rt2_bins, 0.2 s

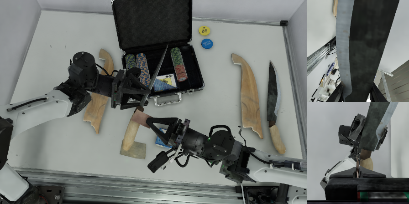R 182 10 261, 43 90 2, 1 2 -100, 4. L 267 32 232, -27 -96 -7, 36 -16 92, 42. Camera -5 7 851, 38 0 -92, 1 -100 0

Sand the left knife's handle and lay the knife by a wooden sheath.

0 117 110 128 151 182 139 255 128 128 128 128 128 128 182
